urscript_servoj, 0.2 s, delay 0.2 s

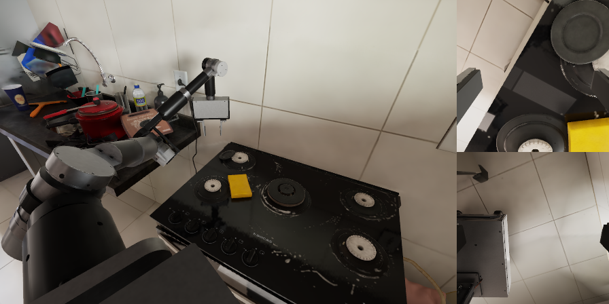R joints 137 -66 -90 -107 36 150 15, 463 -415 104, 4 1 -100, 1 -100 -1, 82. L joints -137 -43 102 -74 -46 115 -47, 598 769 146, 3 1 -100, 79 -62 2, 65. Torso joints 553. Base. Head 51 34. Camera 112 57 623, 52 64 -56, 78 -63 1
servoj([2.3944, -1.1556, -1.5754, -1.8686, 0.6329, 2.6107, 0.2562]) # right
rq_move(0) # right
servoj([-2.3930, -0.7535, 1.7838, -1.2882, -0.7969, 2.0114, -0.8286]) # left
rq_move(53) # left
set_torso([0.553])
set_base([0.000, 0.000, 0.0000])
set_head([0.8897, 0.5935])

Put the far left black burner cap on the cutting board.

servoj([-2.4087, -0.7535, 1.8106, -1.2325, -0.8457, 1.9707, -0.5167]) # left
rq_move(56) # left
set_base([0.000, 0.000, -0.0006])
set_head([0.8884, 0.5922])
